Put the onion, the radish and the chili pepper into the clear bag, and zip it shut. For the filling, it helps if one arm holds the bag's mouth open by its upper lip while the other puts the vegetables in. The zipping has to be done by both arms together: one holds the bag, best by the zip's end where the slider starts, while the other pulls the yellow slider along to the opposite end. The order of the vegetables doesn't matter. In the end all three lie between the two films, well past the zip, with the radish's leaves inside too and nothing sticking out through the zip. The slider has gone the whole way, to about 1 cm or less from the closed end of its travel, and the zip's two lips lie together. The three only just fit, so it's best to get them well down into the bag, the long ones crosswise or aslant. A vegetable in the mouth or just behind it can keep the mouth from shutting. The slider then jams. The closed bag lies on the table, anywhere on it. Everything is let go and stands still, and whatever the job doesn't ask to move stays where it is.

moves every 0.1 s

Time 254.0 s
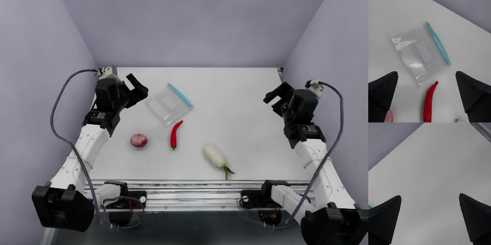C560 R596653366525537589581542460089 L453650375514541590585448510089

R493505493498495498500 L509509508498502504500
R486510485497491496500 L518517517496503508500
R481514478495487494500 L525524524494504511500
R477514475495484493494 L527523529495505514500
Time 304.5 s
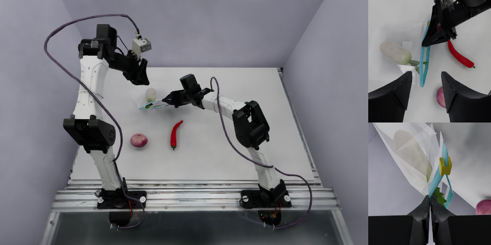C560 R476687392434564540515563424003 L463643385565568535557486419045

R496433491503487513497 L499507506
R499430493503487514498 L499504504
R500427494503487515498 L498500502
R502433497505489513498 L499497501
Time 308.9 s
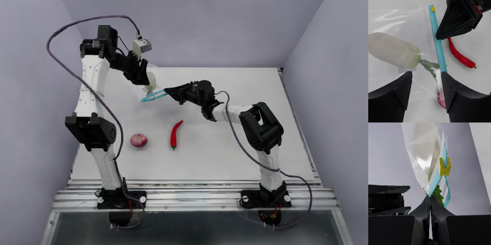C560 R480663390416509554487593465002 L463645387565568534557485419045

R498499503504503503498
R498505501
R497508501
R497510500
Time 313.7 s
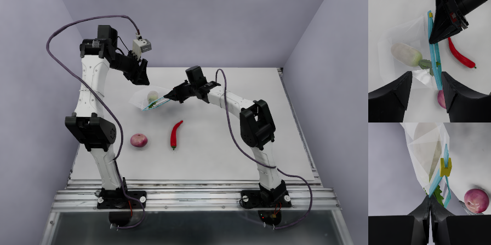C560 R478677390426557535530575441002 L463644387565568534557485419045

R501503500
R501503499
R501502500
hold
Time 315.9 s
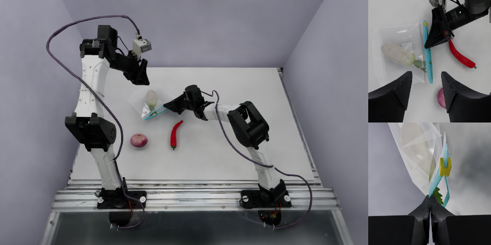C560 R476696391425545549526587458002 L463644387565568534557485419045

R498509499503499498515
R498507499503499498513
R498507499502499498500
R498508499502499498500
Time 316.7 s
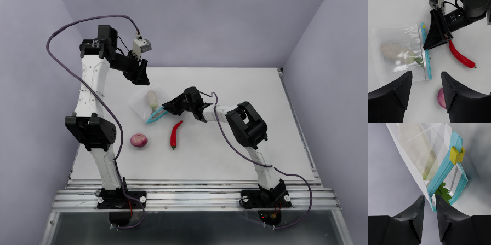C560 R475698390426545549527588461025 L463644387565568534557485419045

R501500501500500500512
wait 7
R499499499502503498500
R498500498504506496500
R498500498507509494500
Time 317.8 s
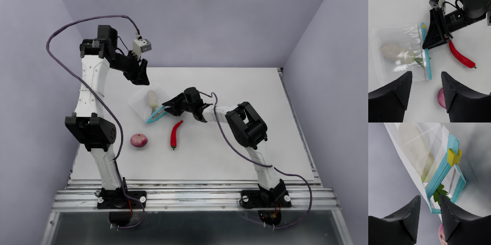C560 R475699390428546552529588461031 L463644387565568534557485419045

R496498496508511493500
R497491499508508495483
R499484503507506498483
R502480506506504500487
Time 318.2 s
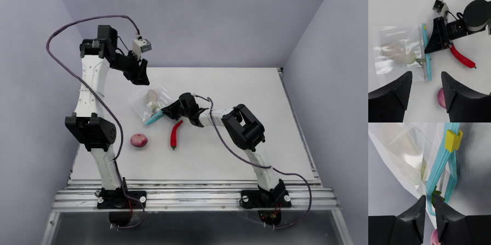C560 R473703388434549556532587462015 L463644387565568534557485419045

R502480505505503501500
R502479504505502501500
R502480504505502502500
R501480503504502502485
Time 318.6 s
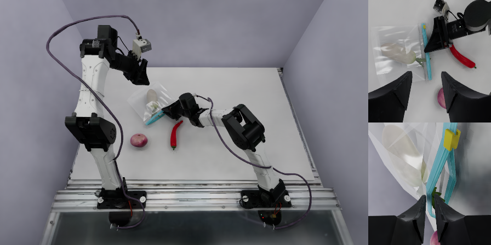C560 R474703388435549558533587463014 L463644387565568534557485419045

R500480503504501502485
R499483502503500502492
R500491501
hold
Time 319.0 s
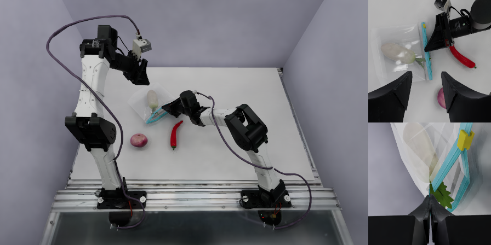C560 R474697389435545561530589466001 L463644387565568534557485419045

R499505499
R500505499
R500505499
R500505499
R499505498
R499505498
R500505499
R500505499
R500505499
R499505499
R500505499
R500505500
R500505500
R500505500
R500504500
R500504500
R501493500496501499499
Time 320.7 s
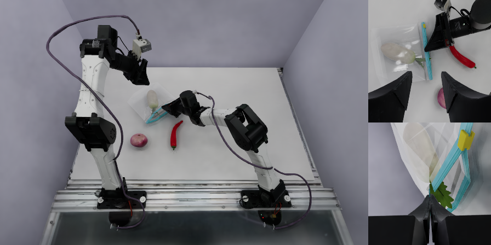C560 R474697389435545561530589466001 L463644387565568534557485419045

R502482499493502500499
R503470500491502500499
R501454501491503502499
R501439502491503504499
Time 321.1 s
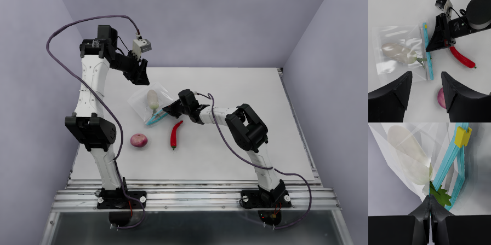C560 R475698388438555556535584457001 L463644387565568534557485419045

R502430502491504506499
R504427502491504506499
R505430502490504506499
R506434500490504505499
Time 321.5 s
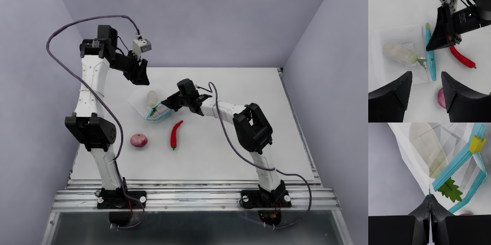C560 R474687389438558553533581451001 L463644387565568534557485419045

R507437499489504504499
R508437497489504504499
R508435497489504505499
R509436496489504505499
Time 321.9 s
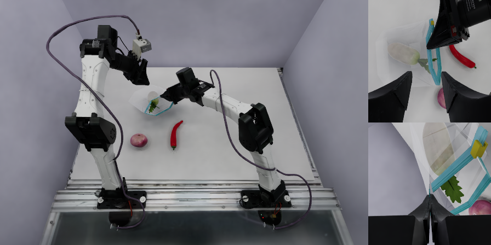C560 R474673390439562549530575442001 L463644387565568534557485419045

R510439495488504504499
R509455495490504503499
R508473495492503502499
R507495495493502500499
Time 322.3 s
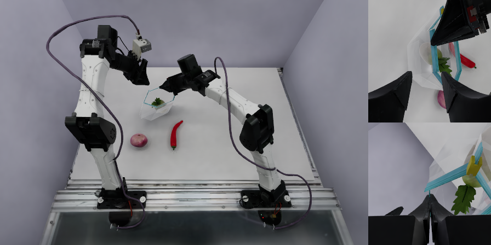C560 R476660390438563546528573437001 L463644387565568534557485419045

R505500496494502500499
R503495499497502502499
R502493501498502503499
R502492502499502503499
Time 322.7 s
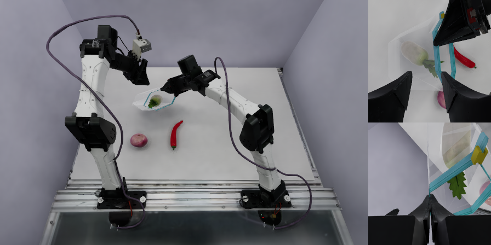C560 R476661389439566544528570434001 L463644387565568534557485419045

R502492502
R501493501
R500493500
R499494499
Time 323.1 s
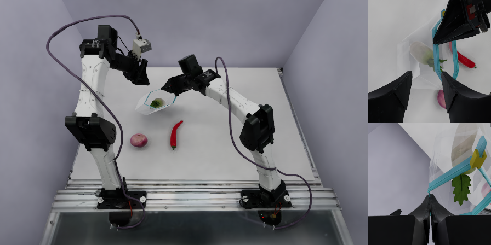C560 R477661389439566544526569433001 L463644387565568534557485419045

R499494499
R499494499
R499494499
R499494499
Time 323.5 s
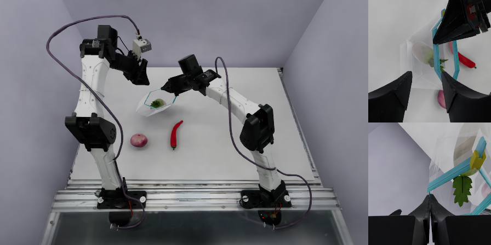C560 R477661389439566544526569433001 L463644387565568534557485419045

R499494499
R500494499
R500494499
R500494500
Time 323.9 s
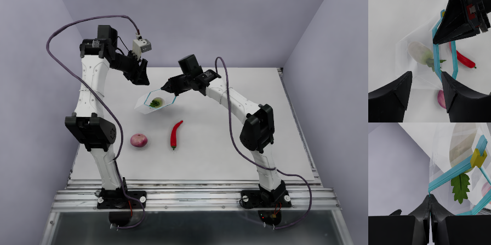C560 R477661389439566544526569433001 L463644387565568534557485419045

R500494500
R500495500
R500495500
R500496500
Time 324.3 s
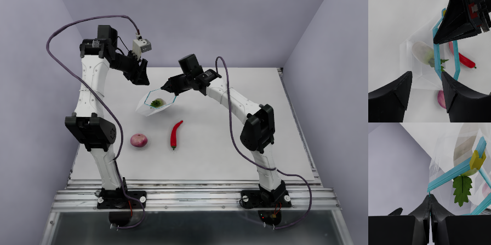C560 R477660389439565545526570433001 L463644387565568534557485419045

R500498500
hold
R500502501
R500503501
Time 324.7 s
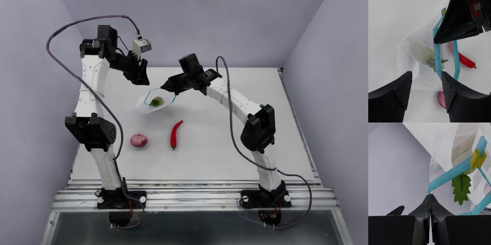C560 R477659389438564545525571434001 L463644387565568534557485419045

R500503500
R500503500
R500503500
R500503500
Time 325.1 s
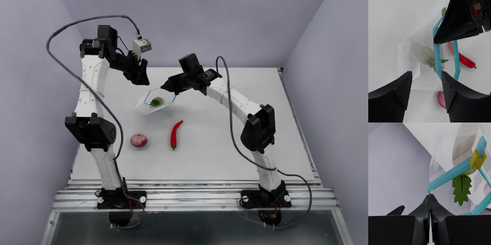C560 R477659389438564545525571434001 L463644387565568534557485419045

R500503500
R500503500
R500503501
R500503500
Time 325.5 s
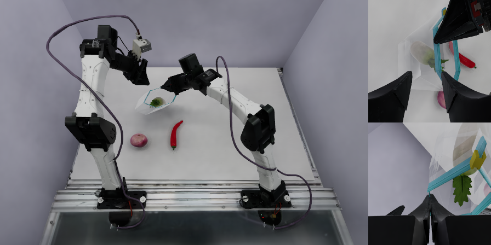C560 R477659389438564545525571434001 L463644387565568534557485419045

R500503500
R500503500
R500503500
R500503500
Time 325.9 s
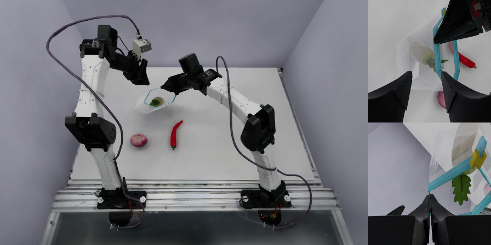C560 R477659389438564545525571434001 L463644387565568534557485419045

R500503500
R500503500
R500502500
R500503500
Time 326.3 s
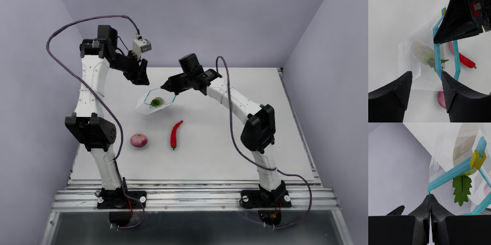C560 R477659389438564545525571434001 L463644387565568534557485419045

R500502500
R500502500
R500502500
R500503500
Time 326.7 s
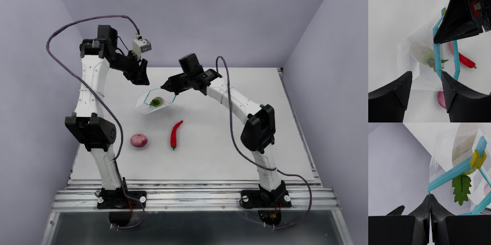C560 R477659389438564545525571434001 L463644387565568534557485419045

R500502500
R500502500
R500502500
R500502500
R500502500
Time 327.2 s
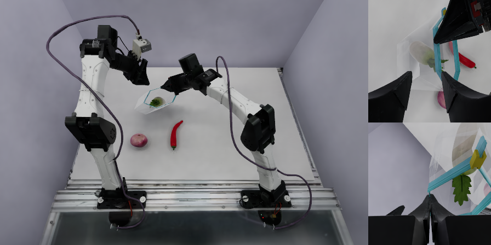C560 R477659389438564545525571434001 L463644387565568534557485419045

R500502500
R500502500
R500502500
R500502500
hold
R500502500
hold
hold
R500502500
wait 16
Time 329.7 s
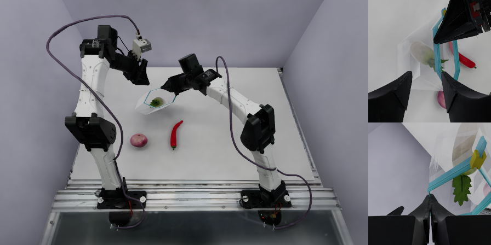C560 R477659389438565545525570434001 L463644387565568534557485419045

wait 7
R501499499506500494499
R502497498511500489499
R504496498516500485499
R504492496520500483499
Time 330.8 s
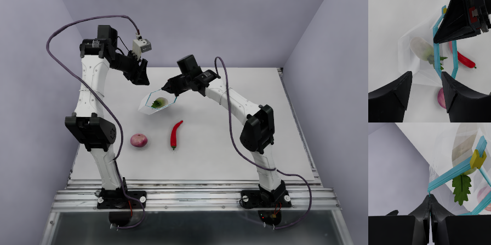C560 R477661389444567549532572439001 L463644387565568534557485419045

R504487496522500482499
R507483496523500481499
R510479498525501482499
R513475498525501482499
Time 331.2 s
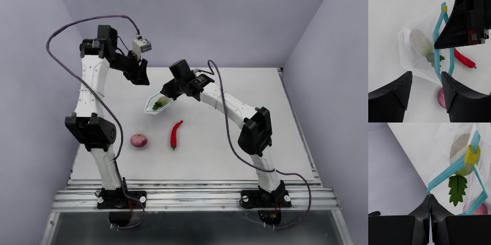C560 R476664387455567559548574452001 L463644387565568534557485419045

R513473500521502487499
R511471503516502493499
R509471505512502498499
R509474504509502500499
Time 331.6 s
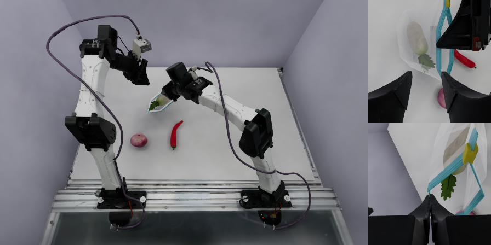C560 R477664387460565565555573460001 L463644387565568534557485419045

R508475502507502501499
R508475501506502501499
R506475501506502502499
R504479501505501502499
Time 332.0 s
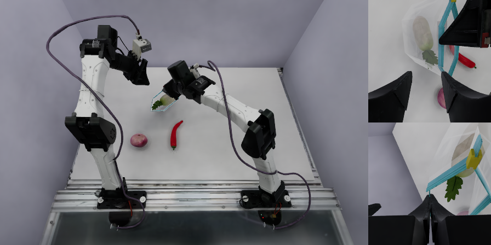C560 R479659387461562569554575463001 L463644387565568534557485419045

R501490501503501502499
hold
R498509500
R498509500
